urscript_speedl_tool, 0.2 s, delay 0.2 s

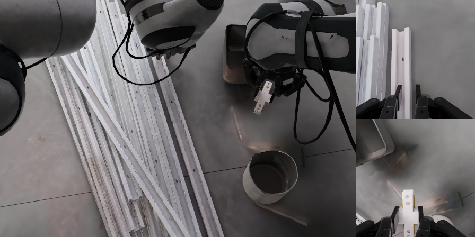R 199 751 423, -5 99 -14, 91 -1 -42, 33. L -41 861 611, -28 92 26, 94 22 26, 26. Camera 883, 0 90 43, 100 0 0

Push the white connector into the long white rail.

speedl(in_tool([0.003, 0.000, 0.000, 0.00, 0.00, 0.00]), a=5) # right
rq_move(255) # right
speedl(in_tool([-0.004, 0.000, 0.001, -0.03, 0.05, -0.05]), a=5) # left
rq_move(182) # left
